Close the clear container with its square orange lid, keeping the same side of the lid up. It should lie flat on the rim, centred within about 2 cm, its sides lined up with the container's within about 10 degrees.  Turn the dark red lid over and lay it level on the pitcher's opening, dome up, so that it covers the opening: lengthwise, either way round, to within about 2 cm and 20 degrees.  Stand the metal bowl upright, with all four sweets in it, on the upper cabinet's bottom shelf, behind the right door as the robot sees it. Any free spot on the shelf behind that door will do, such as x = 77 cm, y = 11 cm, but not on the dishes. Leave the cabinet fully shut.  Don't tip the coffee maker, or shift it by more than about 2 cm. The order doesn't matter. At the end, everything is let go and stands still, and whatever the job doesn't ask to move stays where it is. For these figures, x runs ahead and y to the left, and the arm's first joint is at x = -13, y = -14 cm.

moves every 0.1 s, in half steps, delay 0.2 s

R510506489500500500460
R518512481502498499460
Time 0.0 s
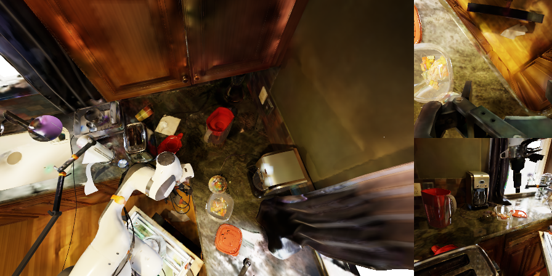C566 R462755289505598481410512542083e401682197

R535522460504498501460
R553532442506496500460
R554530440506496500467
R557532433508494498476
R556534431508494498484
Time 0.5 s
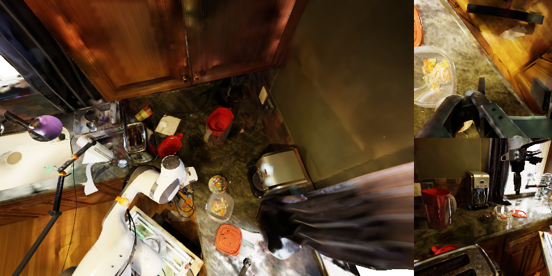C566 R468759283502598482410510542046e401682196

R558536429508494498492
R559540426510494497500
R559544426510492497500
R558544429510492497500
R556546429510492497500
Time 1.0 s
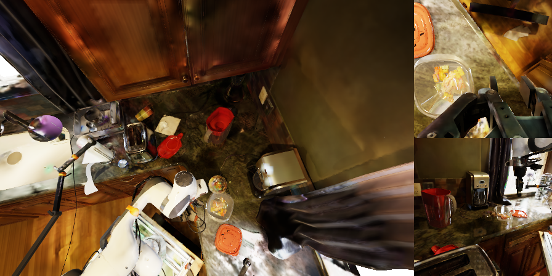C566 R477766273501599485409508541030e400683193

R556546431508492498500
R554546432508492498500
R555548434508492498500
R555552434508494498500
R553554436508494498500
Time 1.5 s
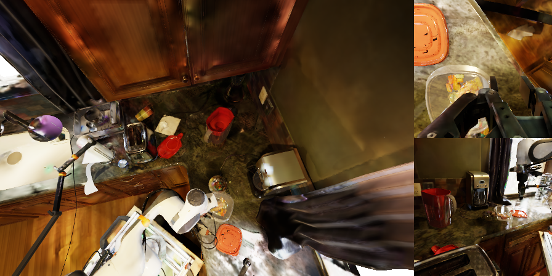C566 R488775261501599489408505539030e399684190

R554558438508494498500
R554562440506492498500
R555564442506492498500
R554568444504494499500
R552572445504494499500
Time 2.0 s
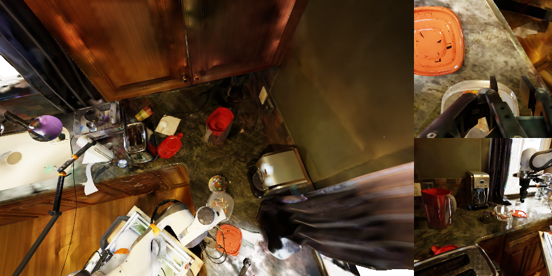C566 R498786249501600494407503537030e401684191

R550574447504494499500
R547578450504494501500
R543584453504494501500
R540584456504494499500
R529560470502494499500
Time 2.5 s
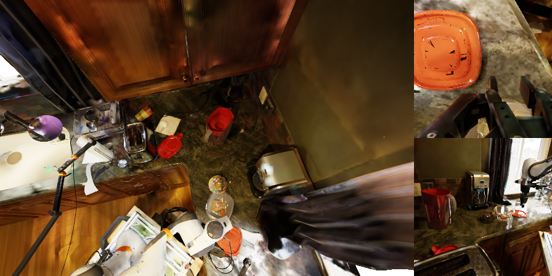C566 R505798241500600498407500535030e407682194

R521556478
R517550487
R514548492
R513546494
R512540497
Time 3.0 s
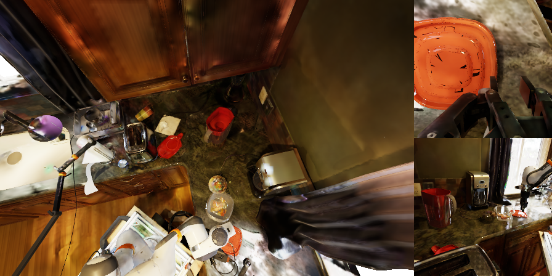C566 R509809235500600498406500534030e416680200

R510530497
R508526500
R506522500
R507520502
R505520503
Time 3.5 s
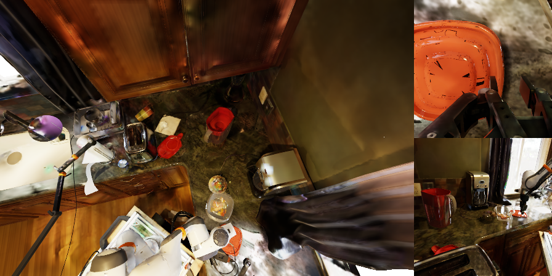C566 R511816234499600498406500534030e421679205

R505520503
R503516503
R503510503
R503504503
R503502503506498498500
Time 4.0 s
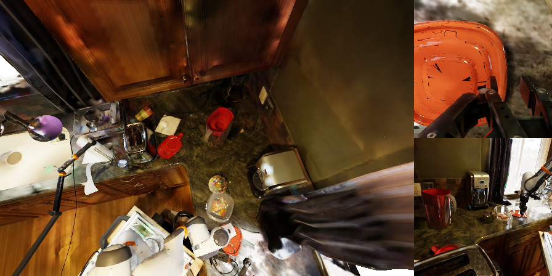C566 R511819233499600498406500533030e424679207

R503500503506498498500
R503500503506498498500
hold
hold
hold
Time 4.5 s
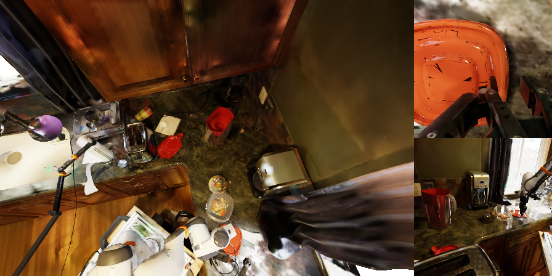C566 R511819233500600499406500533030e425679208

hold
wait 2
R498504501
R499510502
R498512501
R500516500
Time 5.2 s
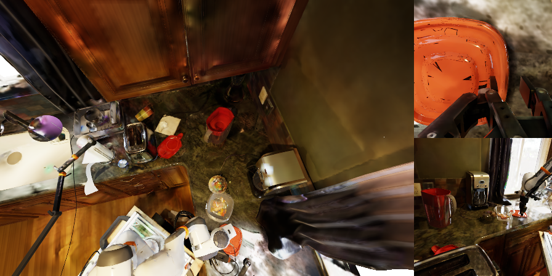C566 R511820234500600500405500533030e425679207

R501520498
R503520497
R503522497
R505522497
R505522497
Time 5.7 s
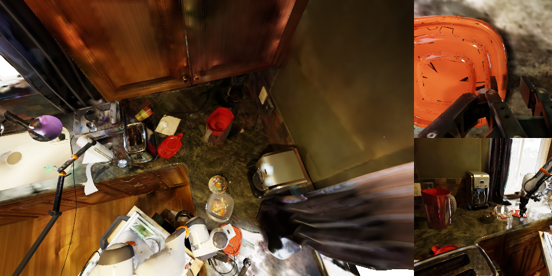C566 R511822234500600501405500533030e426679208

R505522495
R503522495
R503520495
R503520495
R503520495
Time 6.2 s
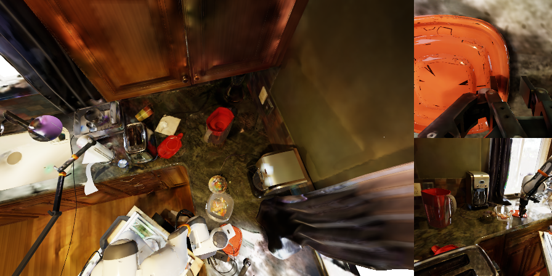C566 R511825234500600501405500533030e429679211

R503520495
R501524496
R500500500500500500500
R500500500
hold
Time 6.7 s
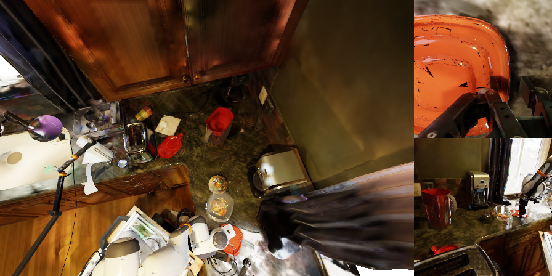C566 R512825235501600503406500533030e430679212

hold
R500500500500500500470
R500500500500500500470
R498500499500500500473
R498500499500500500482
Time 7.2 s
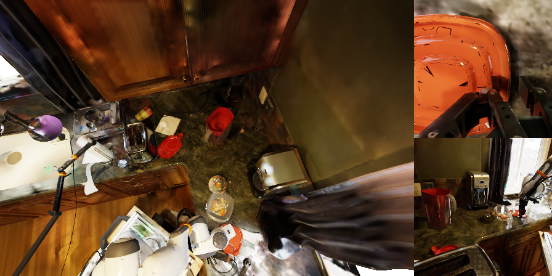C566 R512825235501600503406500533023e430679212

R498500499500500500489
R499500498500500500490
R499500498500500500491
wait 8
R499486498
R501472496
R502436491
R501402489
R502368499
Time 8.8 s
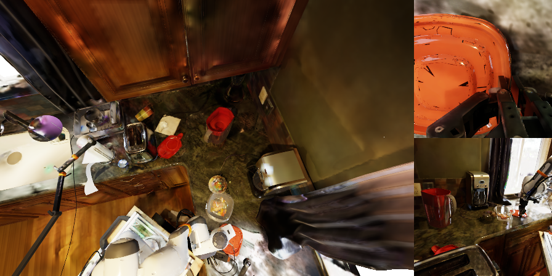C566 R512824234501600503405500532009e428679210

R503346510
R495348535
R486358556499506498491
R478392572496506499491
R473422579494506500491
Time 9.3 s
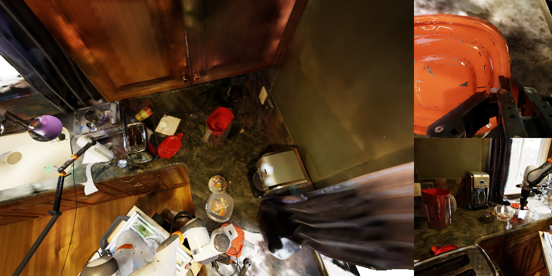C566 R511804236501600505405499531009e414680198

R475446579494506502491
R473466586496506501491
R473478594497508503491
R474484596497508503491
R472494598497508503491
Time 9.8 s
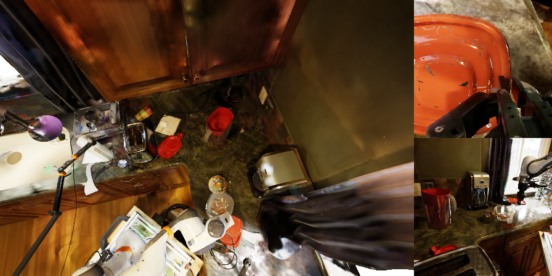C566 R507792250503600504405501531009e408682194

R474504598497506503491
R478512597497506503491
R490510573497506503491
R497516565496508501491
R499518560496508501491
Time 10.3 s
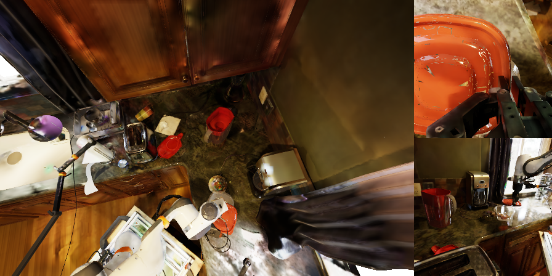C566 R500792266502600504405500532009e410681197

R499520560498506501491
R497518559498506501491
R500516554498506501491
R502512545498506501491
R503510541498506501491
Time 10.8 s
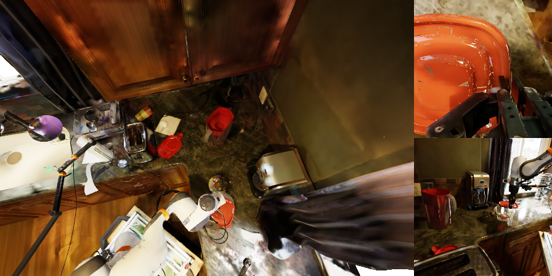C566 R498796274501600504405500532009e414679201

R502510539498506501491
R502512539498506501491
R502512539498506501491
R501512537
R502508532
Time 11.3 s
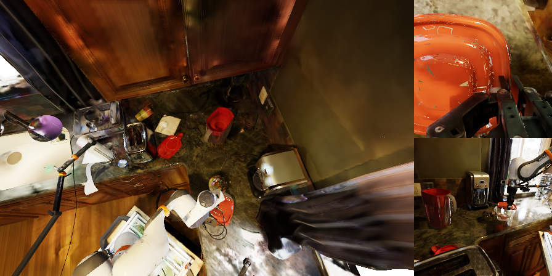C566 R497798276501600504405500532009e416679204

R503506528
R505502526
R505500526
R505500526
R504500524
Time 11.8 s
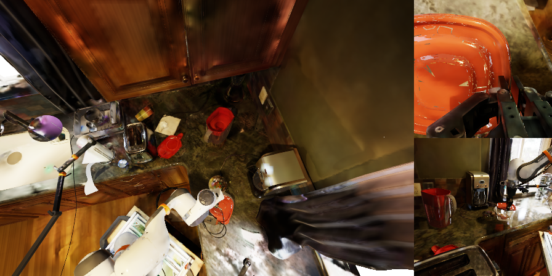C566 R497799278501600503405500533009e417679205

R504502522
R504504514
R502504506
R502502499
hold
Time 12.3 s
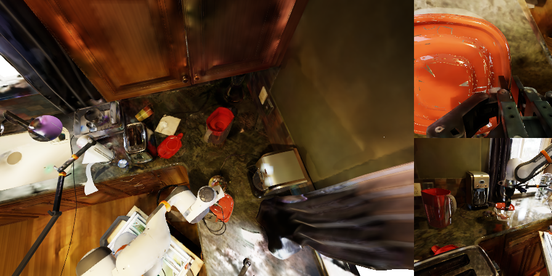C566 R497799281501600503406500535009e418678208

hold
R499496498
R499496498
R499496498
R497498497
R497498497
R497498497
R497498497
R497498497
R497500497
R497500497
R497502495
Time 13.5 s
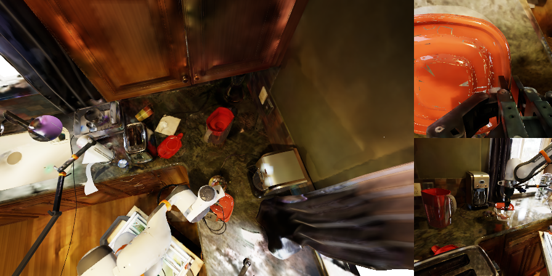C566 R498799281502600503406500535009e418678208

R497502495
R497502497
hold
hold
hold
hold
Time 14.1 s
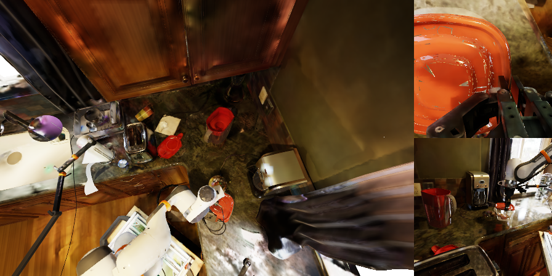C566 R497799281501600503406500535009e418678208

R502506499
R504512501
R504512501
R507518502
R507522504
R507522504
R508524506
R508524506
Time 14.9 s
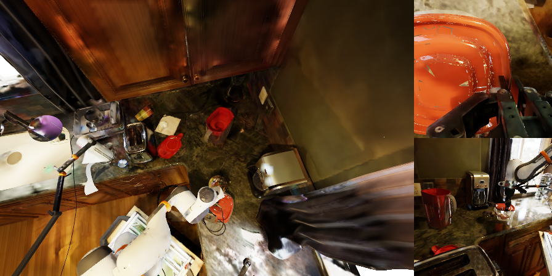C566 R497800280501600503406500535009e418678208

R510520506
R510516506
R508512506
R508510508
R508510508
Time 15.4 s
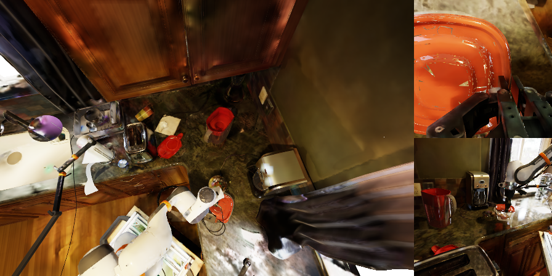C566 R497802280501600503406500535009e419678209

R508510506
R505506505
R505504505
R503502503
hold
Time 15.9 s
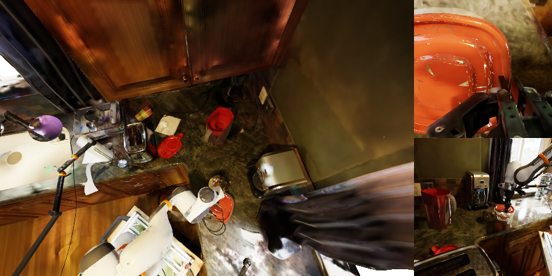C566 R498803281502600503406500535009e420678210

hold
R501496502
R501494502
R499494502
R498496501
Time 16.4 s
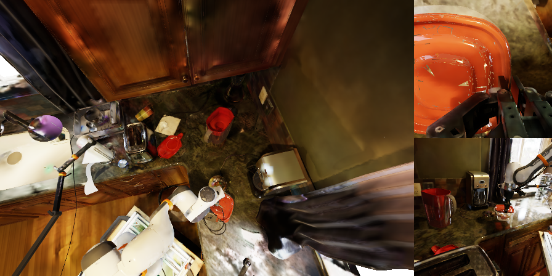C566 R498804281501600503406500535009e420678211

R496498499
R496498499
R496498499
R498498499
R497498497
R497498497
R497498497
R497498497
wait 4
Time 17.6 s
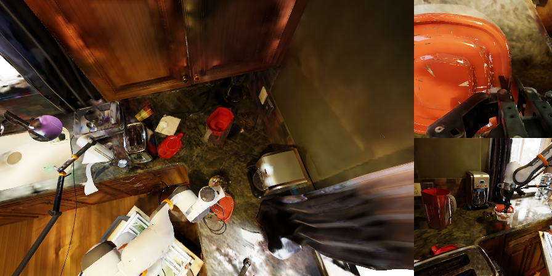C566 R498804281501600503406500535009e420678211

hold
R500500500500498500517
R500502500500498500517
R500502500500498500517
R500502500500500500509
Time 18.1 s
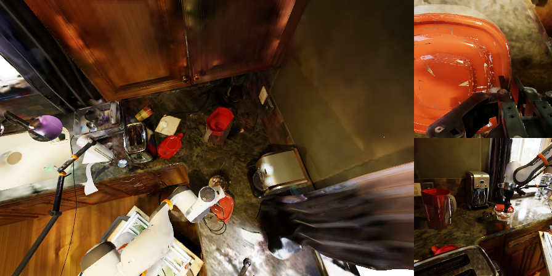C566 R498803281501600503406500535013e420678211

hold
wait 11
R494486502
R490470503
R473434509498502501500
R457402516496506501500
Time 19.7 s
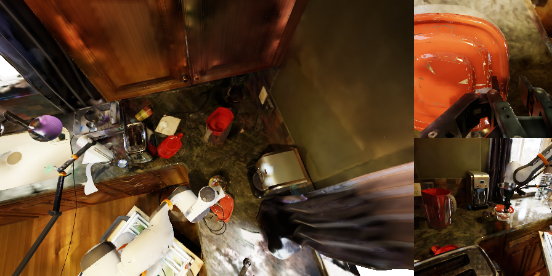C566 R498803281501600503406500534027e420678210

R432384531496512501500
R412382542494516502500
R405406546494516502500
R407430547494516502500
R415452545494516502500
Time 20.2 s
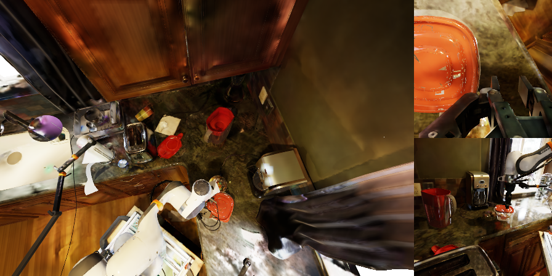C566 R487788286498600501407498537027e413679203

R444470531494514500500
R448476537494514500500
R445478543492514502500
R434478555492514502500
R448482547492512500500
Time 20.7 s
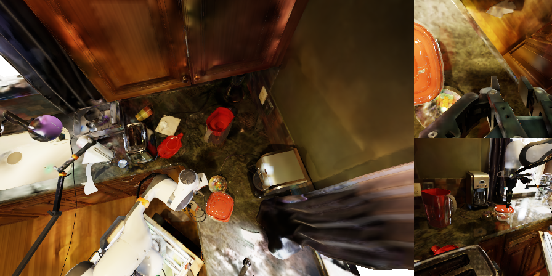C566 R473781293497600499409498542027e410680200

R450486553492512500500
R449490559492514502500
R444492569490516503500
R457494557490514503500
R457496563490514503500
